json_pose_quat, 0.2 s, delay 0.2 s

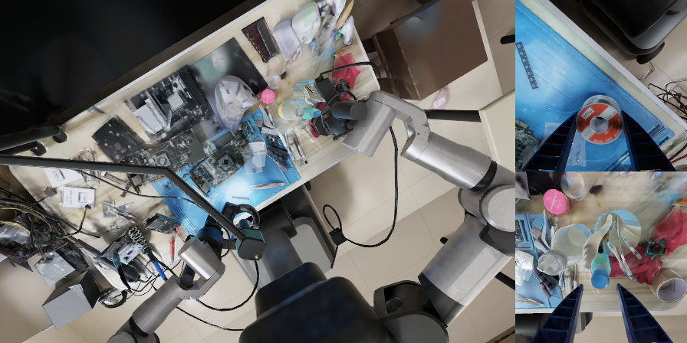R 363 -348 172, 0 0 -100, 0 -100 0, 43. L 201 117 29, -10 -10 -99, -67 74 0, 55. Camera 582 -104 1003, -30 0 -95, -49 -86 15
{"right": {"position": [0.363, -0.348, 0.172], "rotation": [0.001, 1.000, 0.000, -0.001], "gripper": 0.043}, "left": {"position": [0.201, 0.117, 0.029], "rotation": [0.065, 0.359, -0.931, 0.027], "gripper": 0.055}}

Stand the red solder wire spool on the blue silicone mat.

{"right": {"position": [0.363, -0.348, 0.171], "rotation": [0.000, 1.000, 0.000, -0.002], "gripper": 0.044}, "left": {"position": [0.196, 0.112, 0.024], "gripper": 0.044}}
